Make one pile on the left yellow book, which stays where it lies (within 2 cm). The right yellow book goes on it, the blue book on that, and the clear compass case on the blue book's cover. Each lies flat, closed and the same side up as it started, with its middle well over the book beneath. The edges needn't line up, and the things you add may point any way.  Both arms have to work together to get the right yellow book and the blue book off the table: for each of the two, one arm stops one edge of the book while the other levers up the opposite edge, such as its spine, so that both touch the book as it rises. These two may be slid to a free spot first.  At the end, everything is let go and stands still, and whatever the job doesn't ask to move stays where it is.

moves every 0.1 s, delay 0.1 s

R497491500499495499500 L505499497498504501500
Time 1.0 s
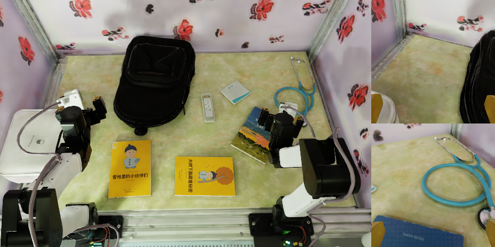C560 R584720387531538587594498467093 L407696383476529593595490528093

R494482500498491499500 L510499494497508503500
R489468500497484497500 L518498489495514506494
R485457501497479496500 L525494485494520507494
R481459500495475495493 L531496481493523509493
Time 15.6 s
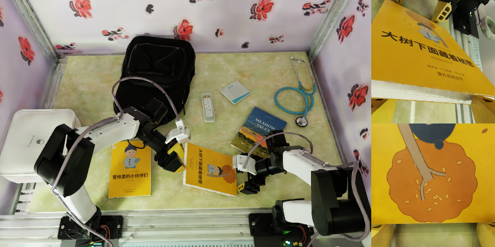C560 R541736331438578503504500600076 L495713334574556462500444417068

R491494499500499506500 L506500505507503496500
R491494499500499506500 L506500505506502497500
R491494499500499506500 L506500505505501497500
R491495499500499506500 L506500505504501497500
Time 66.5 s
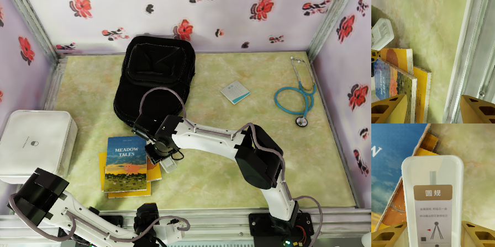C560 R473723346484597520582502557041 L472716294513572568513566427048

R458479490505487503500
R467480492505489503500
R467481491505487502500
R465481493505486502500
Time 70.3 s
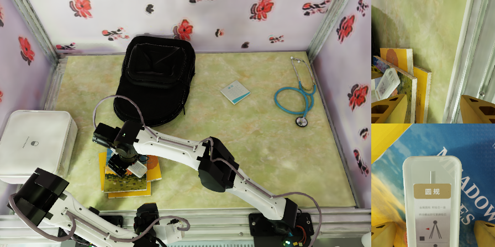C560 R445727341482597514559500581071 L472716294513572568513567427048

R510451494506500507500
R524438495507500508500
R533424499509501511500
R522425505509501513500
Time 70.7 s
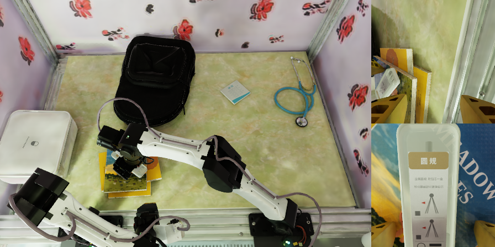C560 R452726337485598512558498582071 L472716294513572568513567427048

R517426512510502516500
R521437516510502515500
R536449516509502511500
R526452516508502511500
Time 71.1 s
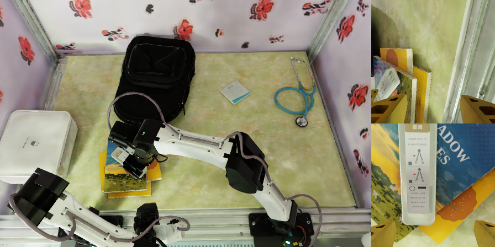C560 R462715336482597514557499582071 L472716294513572568513567427048

R522450516509502513500
R520453515508502513500
R525458513508502511500
R522457514508502512500
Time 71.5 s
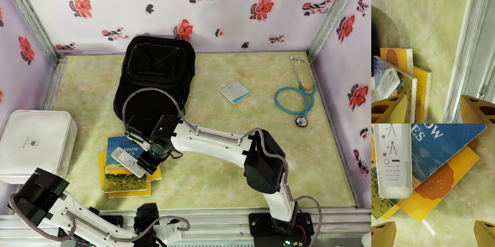C560 R472712338481597515557499582071 L472716294513572568513567427048

R514458513508501512500
R511460511508501511500
R508462511508501511500
R509465510508502510500
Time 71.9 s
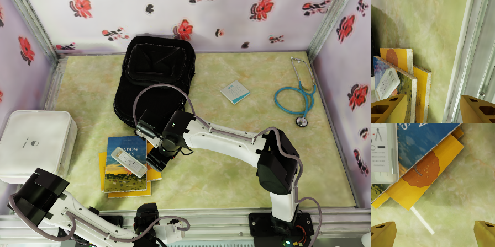C560 R478710339480597515557499582071 L472716294513572568513567427048

R509464510508502510500
R508463510508502511500
R507463510508502511500
R507464510508502511500
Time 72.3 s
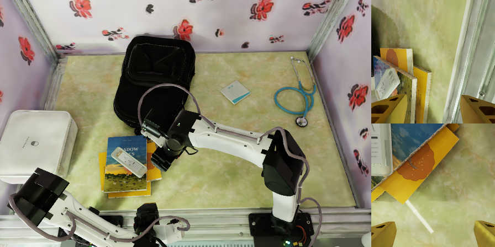C560 R481710340480597514557500582071 L472716294513572568513567427048

R505464510508502510500
R503465510508502510500
R501466509508503510500
R500466509508503510500
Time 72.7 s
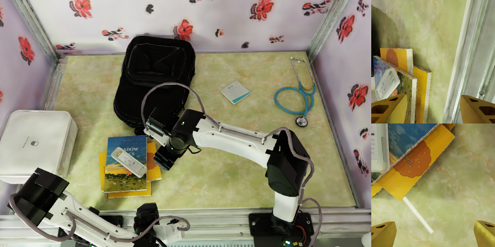C560 R483710340479597514556500583071 L472716294513572568513567427048

R500466509508503510500
R499465509508503510500
R499465509508503510500
R500468508507503509500
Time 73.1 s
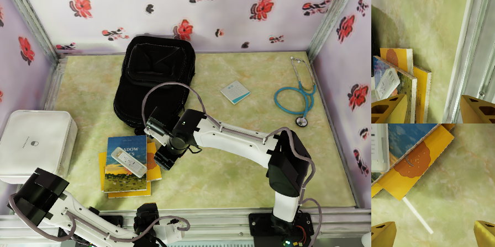C560 R483708341478596515557500582071 L472716294513572568513567427048

R500475506506502507500
R500485504504502504500
R500494503
R501500502
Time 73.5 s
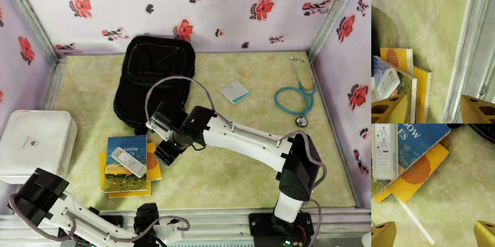C560 R482701342470593519557501582071 L472716294513572568513567427048

R501501502
hold
hold
hold
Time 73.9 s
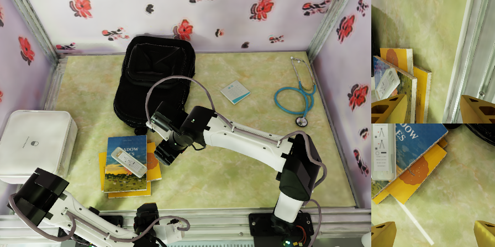C560 R483701342471593521558500582071 L472716294513572568513567427048

hold
hold
hold
hold
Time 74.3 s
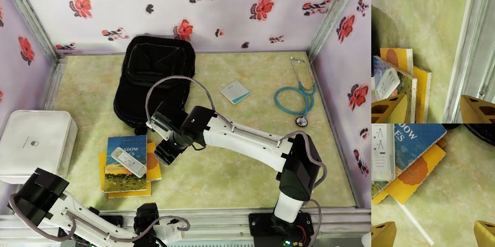C560 R483701342471593521558500581071 L472716294513572568513567427048

hold
hold
hold
hold
